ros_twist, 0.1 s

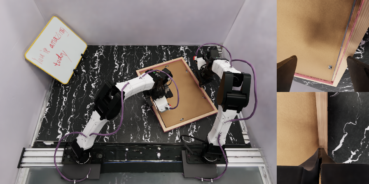R 415 -344 36, 29 11 -95, 34 -94 -1, 0. L 349 -73 45, 10 -21 -97, -36 90 -24, 87. Camera -189 33 957, 51 0 -86, 0 -100 0

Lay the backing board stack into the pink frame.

right_twist: {linear: {x: 0.000, y: 0.000, z: -0.004}, angular: {x: 0.00, y: 0.00, z: 0.00}}
right_gripper: {position: 0.000}
left_twist: {linear: {x: 0.000, y: 0.002, z: 0.006}, angular: {x: 0.00, y: 0.00, z: 0.00}}
left_gripper: {position: 0.087}
